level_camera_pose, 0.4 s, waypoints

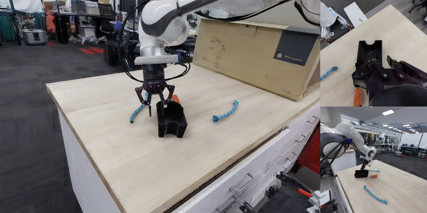R 17 332 576, 15 84 -52, -99 14 -6, 40. Camera 390, 4 47 88, 100 -9 0
R504583394515584448401514494040

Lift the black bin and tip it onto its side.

R506587392514585449401513495036
